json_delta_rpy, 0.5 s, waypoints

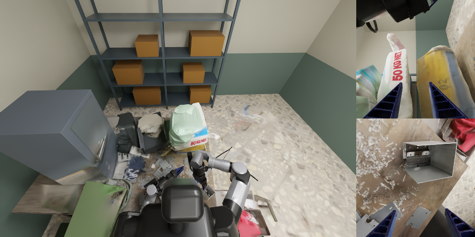R 266 -199 149, -30 -20 -94, -79 -51 35, 65. L 389 -69 203, 53 -85 0, 1 0 -100, 38. Camera -60 0 1253, 69 -4 -72, -5 -100 1

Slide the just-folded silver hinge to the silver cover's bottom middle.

{"done": true}
